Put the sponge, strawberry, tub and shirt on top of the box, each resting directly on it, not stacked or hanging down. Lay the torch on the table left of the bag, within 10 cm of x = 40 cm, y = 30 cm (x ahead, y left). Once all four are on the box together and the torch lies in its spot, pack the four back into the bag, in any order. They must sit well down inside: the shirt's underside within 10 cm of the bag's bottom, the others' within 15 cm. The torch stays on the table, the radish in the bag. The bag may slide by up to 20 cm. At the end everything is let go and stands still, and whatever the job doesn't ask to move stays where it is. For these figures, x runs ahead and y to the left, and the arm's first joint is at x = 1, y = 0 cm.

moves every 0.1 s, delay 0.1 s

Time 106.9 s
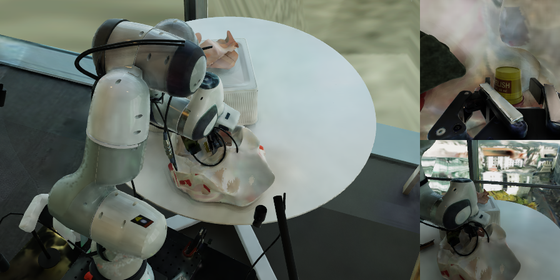C551 R506797483506598517465487593060e474643412

R499497498
R499497498
R499497498
R499497498
R499498497
R498499497
R498500497
R499500497
hold
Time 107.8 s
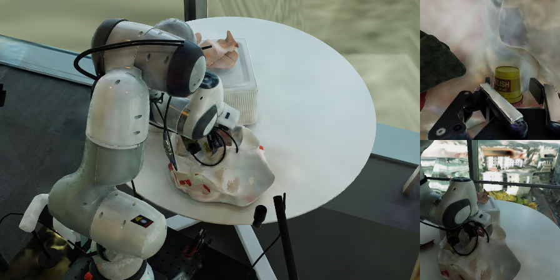C551 R506796483506598517465486593060e474643412

hold
hold
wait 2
R499478498
R498455495
R497435491
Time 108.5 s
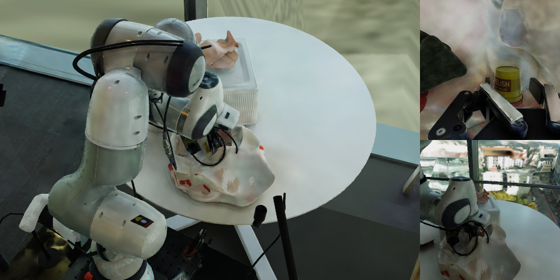C551 R506794483506598517465486593060e473641409

R495422487
R494417483
R493417481
R491420486
R490423491
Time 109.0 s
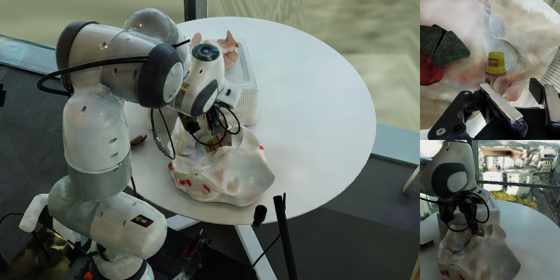C551 R505768481505598518465485592060e464629391

R489437502498496499500
R488450511497491499500
R490466519497484498500
R492477526496478497500
R494486531496475497500
